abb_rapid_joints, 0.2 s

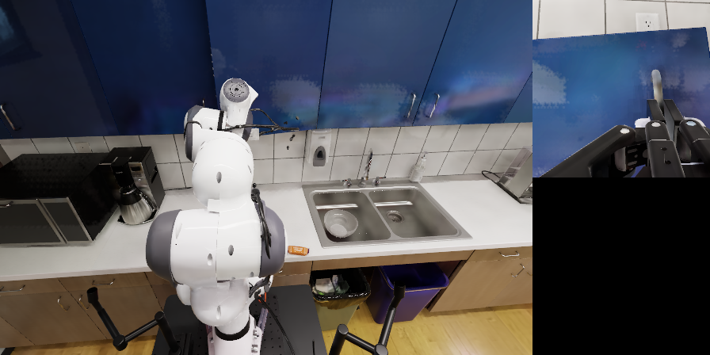R joints 5 -39 -8 -137 7 153 -15, 529 -24 845, 81 9 -57, -10 100 1, 7. Camera -404 -76 1219, 82 -7 -57, -8 -100 0
MoveAbsJ [5.4,-38.7,-8.0,-137.2,6.5,153.3,-15.1], vmax, fine, tool0;
g_MoveTo 7.4;

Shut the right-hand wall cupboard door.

MoveAbsJ [1.5,-30.5,-3.1,-130.7,4.8,155.2,-9.5], vmax, fine, tool0;
g_MoveTo 0.0;
